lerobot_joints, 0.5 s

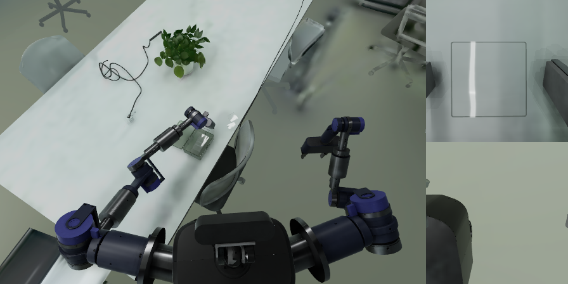R joints 119 -69 -68 -106 13 139 -3, 421 -470 117, 2 -1 -100, -1 -100 1, 90. L joints 28 94 -38 -36 -38 62 -16, 716 58 17, 35 -23 -91, -54 -84 1, 71. Camera -91 33 1286, 47 0 -88, -5 -100 -2
{"right_j1.pos": 118.5, "right_j2.pos": -68.8, "right_j3.pos": -68.2, "right_j4.pos": -105.5, "right_j5.pos": 12.8, "right_j6.pos": 138.6, "right_j7.pos": -3.3, "right_grip.pos": 99, "left_j1.pos": 28.0, "left_j2.pos": 94.3, "left_j3.pos": -37.7, "left_j4.pos": -36.3, "left_j5.pos": -37.7, "left_j6.pos": 62.2, "left_j7.pos": -16.1, "left_grip.pos": 78}

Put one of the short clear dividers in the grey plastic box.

{"right_j1.pos": 118.3, "right_j2.pos": -68.7, "right_j3.pos": -68.0, "right_j4.pos": -105.5, "right_j5.pos": 12.9, "right_j6.pos": 138.5, "right_j7.pos": -3.4, "right_grip.pos": 99, "left_j1.pos": 28.1, "left_j2.pos": 94.3, "left_j3.pos": -37.9, "left_j4.pos": -36.3, "left_j5.pos": -37.2, "left_j6.pos": 62.0, "left_j7.pos": -15.9, "left_grip.pos": 55}
